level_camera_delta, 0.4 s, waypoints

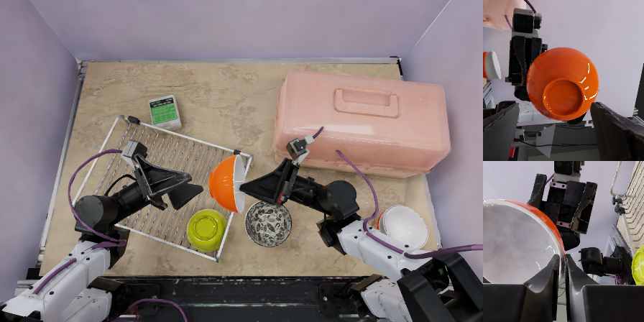R 3 612 164, -93 -9 36, -6 99 9, 5. L -114 582 166, 86 -13 49, -17 -98 4, 74. Camera 847, -1 94 34, 100 1 0

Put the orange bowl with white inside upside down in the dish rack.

R500501500500500500495 L520490496502500500501
